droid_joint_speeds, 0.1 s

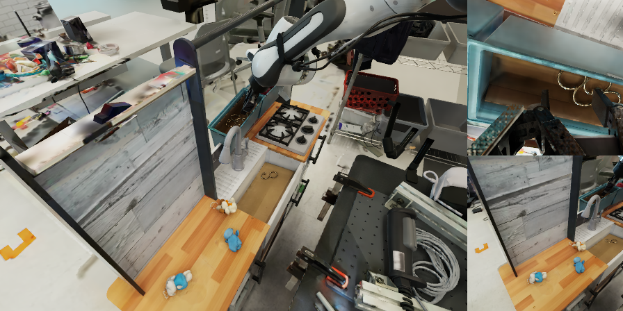R joints -27 58 11 -83 6 162 -55, 763 -231 288, 40 5 -92, -41 90 -13, 49. Camera 346 403 800, 42 -56 -71, -80 -60 0

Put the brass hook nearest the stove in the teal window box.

[0.21, -0.47, -0.29, -0.65, -0.05, 0.19, 0.38, 0.39]
